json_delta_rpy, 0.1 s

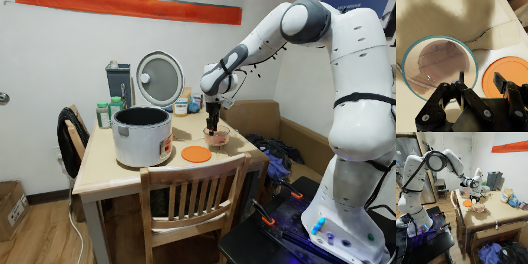R 603 -68 95, -11 -5 -99, -48 87 1, 56. Camera -56 621 521, 68 -60 -41, -64 -77 6

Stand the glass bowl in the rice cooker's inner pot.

{"arm": {"position": {"x": -0.2, "y": -0.2, "z": -3.8}, "grip": 0.66}}
